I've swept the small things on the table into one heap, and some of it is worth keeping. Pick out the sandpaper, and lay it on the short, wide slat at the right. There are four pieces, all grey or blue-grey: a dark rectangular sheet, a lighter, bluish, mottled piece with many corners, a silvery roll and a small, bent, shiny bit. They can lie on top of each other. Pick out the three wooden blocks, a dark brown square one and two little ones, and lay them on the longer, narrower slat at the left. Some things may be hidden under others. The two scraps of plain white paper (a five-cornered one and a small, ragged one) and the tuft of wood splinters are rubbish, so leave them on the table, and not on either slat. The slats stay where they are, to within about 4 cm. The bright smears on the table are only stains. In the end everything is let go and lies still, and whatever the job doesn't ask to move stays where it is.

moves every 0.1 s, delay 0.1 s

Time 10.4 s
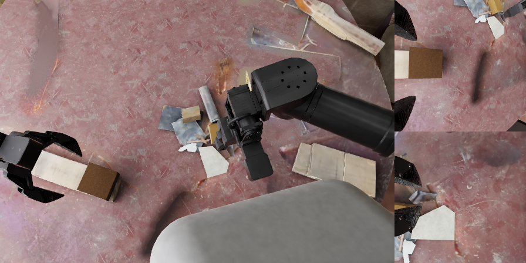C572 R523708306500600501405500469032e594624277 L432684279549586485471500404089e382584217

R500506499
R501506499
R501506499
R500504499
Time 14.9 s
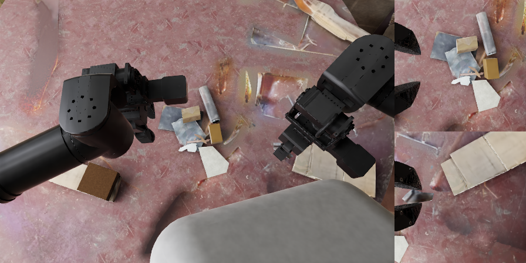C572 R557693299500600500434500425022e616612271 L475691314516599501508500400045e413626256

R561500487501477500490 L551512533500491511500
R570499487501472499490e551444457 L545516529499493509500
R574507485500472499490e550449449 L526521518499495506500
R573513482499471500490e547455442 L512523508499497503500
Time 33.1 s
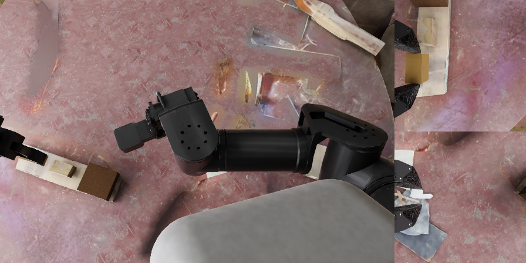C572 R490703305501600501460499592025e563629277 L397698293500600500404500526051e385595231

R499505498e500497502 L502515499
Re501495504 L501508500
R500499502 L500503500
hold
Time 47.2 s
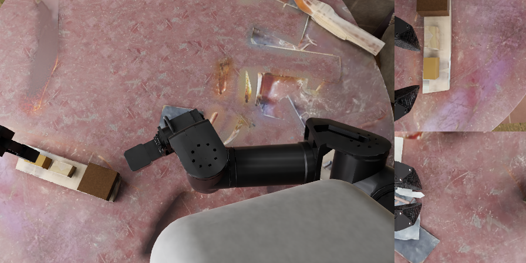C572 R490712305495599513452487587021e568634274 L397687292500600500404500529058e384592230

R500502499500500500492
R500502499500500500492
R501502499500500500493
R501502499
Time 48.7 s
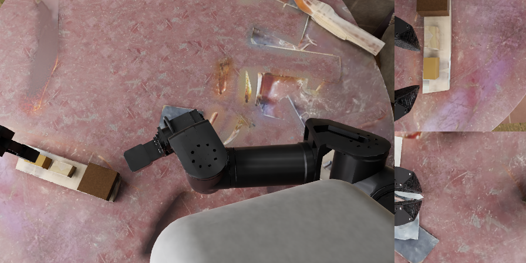C572 R489712305495599513452487587010e568634274 L397687292500600500404500529058e384592230

R501489501
R500484502
R500482502
R500488503
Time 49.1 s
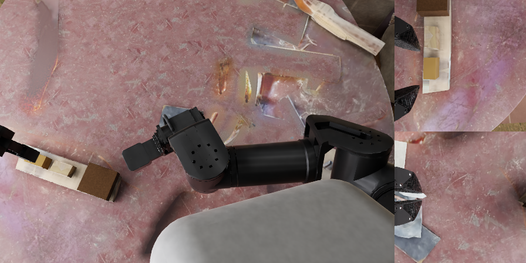C572 R490708304495599512452487587010e568633275 L397687292500600500404500529058e384592230

R501495503
R502499501
hold
hold
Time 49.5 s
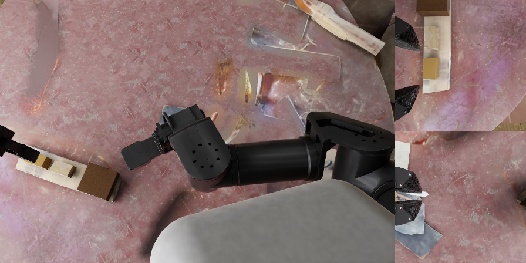C572 R490706304495599513452487587010e568632276 L397687292500600500404500529058e384592230

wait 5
R501504499500504500514
R502508498499508500514
R500512495498509501511
R499512496498510501500
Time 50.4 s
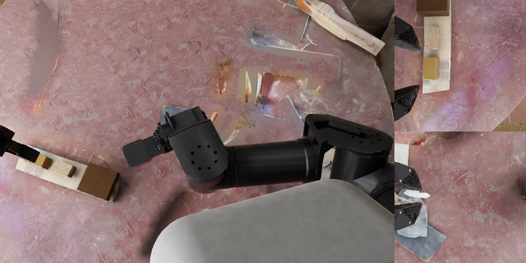C572 R491708304496599512459487590021e567633275 L397687292500600500404500529058e384592230

R499510498499506501500
R497508499
R498506499
R499505499
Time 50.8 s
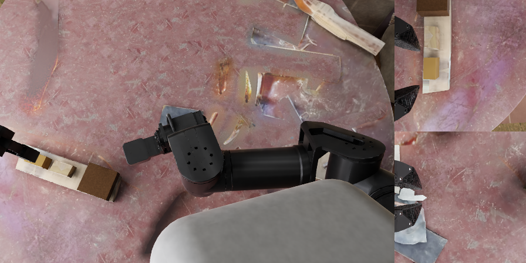C572 R491712304496599511465488593023e566635273 L397687292500600500404500529058e384592230

R498502500
R498501500e498505496
R499501499e498505496
R499502497
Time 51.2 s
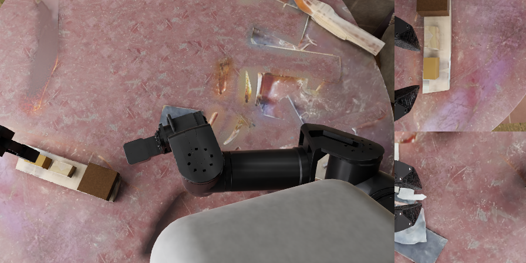C572 R491712304496599512465487593023e566636272 L397687292500600500404500529058e384592230

R499501498
R499501498
R499501498
R499501498
R499501499
R500501499
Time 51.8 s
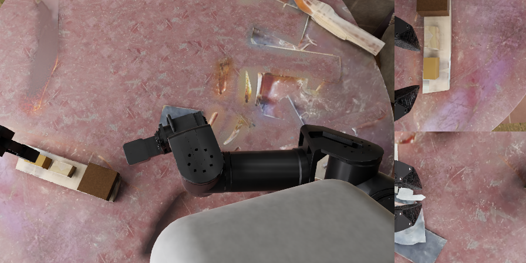C572 R491712304496599512465488593023e566637271 L397687292500600500404500529058e384592230

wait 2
R500502499499500499495
R500502499499500499495
R501502499500500500490
R502502500500500500490
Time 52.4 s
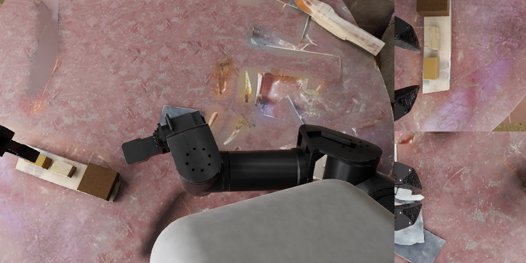C572 R490712304496599511465488593019e565637271 L397687292500600500404500529058e384592230

R502502500500500500491
R502502501500500499493
R502502501
R503502501
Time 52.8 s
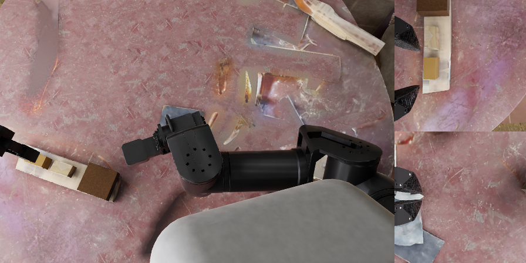C572 R490712303496599511465489593010e565637271 L397687292500600500404500529058e384592230

R503502501
R503502501
R502502501
R502502501
R503495501
R503489501
R497484494
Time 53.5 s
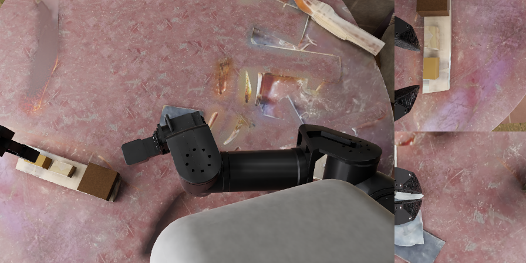C572 R490711303497599510465489593007e565636272 L397687292500600500404500529058e384592230

R492481488500500500500
R484488475498499500500
R500500500500500500500
R500500500
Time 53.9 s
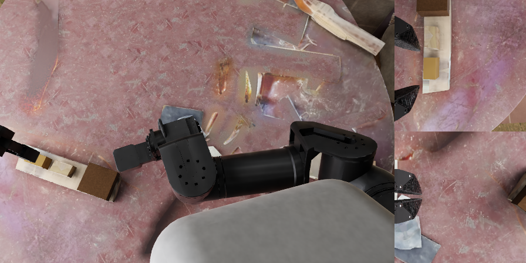C572 R488707297497600508464491593005e562634273 L397687292500600500404500529058e384592230

R503498502
R495496497
R499498502
R500498502
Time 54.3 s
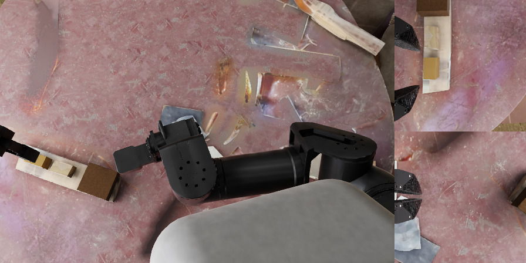C572 R488707297498600509465491593005e563634273 L397687292500600500404500529058e384592230

hold
hold
hold
hold
R505498508497504502512
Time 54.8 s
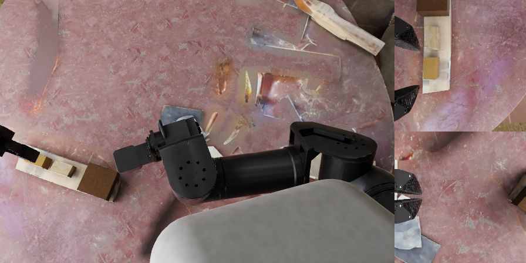C572 R488707297498600509465491593005e563634273 L397687292500600500404500529058e384592230

R510496516495508504512
R517496526494513506509
R519496529492516508500
R517501525494513507500
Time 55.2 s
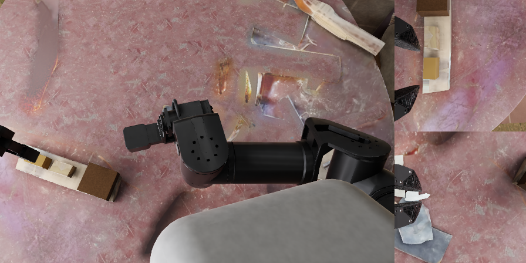C572 R492705304492600502477496597016e567635273 L397687292500600500404500529058e384592230

R512507519496509505500
R506507507498504502500
R503503503
hold
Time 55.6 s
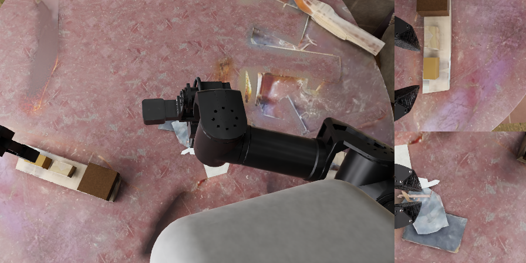C572 R496706311487599498488500599016e570636272 L397687292500600500404500529058e384592230

hold
R500506500502501495500
R500511499504501490500
R498512497503499490500
R500511499502499493500
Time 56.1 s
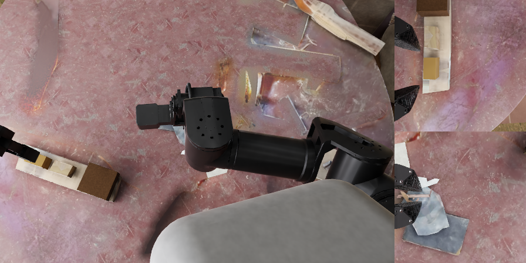C572 R496709310495600502489497599016e566636272 L397687292500600500404500529058e384592230

R501508501501500496500
R500506501
R500503501
R500502501
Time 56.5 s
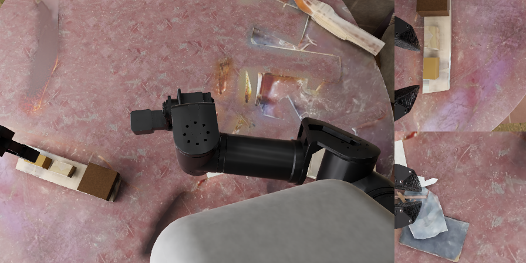C572 R496712310500600503488497599016e562635272 L397687292500600500404500529058e384592230

R500502500
R500502500
R500502500
R500502500
R500502500
R500502500
R500502500501500500494
R500502500501500500494
R500502500500500500492
R501502499499500500493
